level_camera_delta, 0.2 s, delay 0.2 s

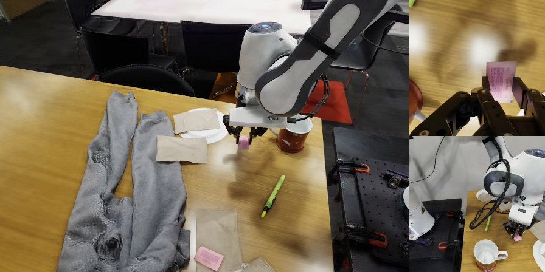R 117 547 516, -1 100 0, -100 -1 6, 34. Camera 605, 0 72 70, 100 0 0

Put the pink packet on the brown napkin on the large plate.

R461471543500477498466
